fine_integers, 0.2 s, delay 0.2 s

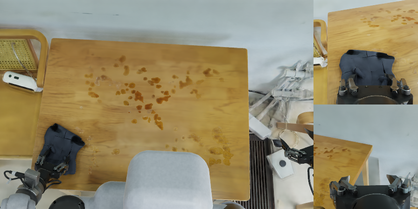R 296 -442 181, 75 32 -58, 38 -92 -1, 88. L 224 343 18, 72 -19 -67, -28 -96 -2, 64. Camera -22 -18 1414, 30 2 -95, 5 -100 0
29613,-44233,18126,-25833,-5061,-13354,8780,22421,34275,1783,27541,-4064,12387,6426

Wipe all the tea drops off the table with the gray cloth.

29613,-44233,18126,-25833,-5061,-13354,8780,21017,28528,1289,26773,-5681,11743,5710
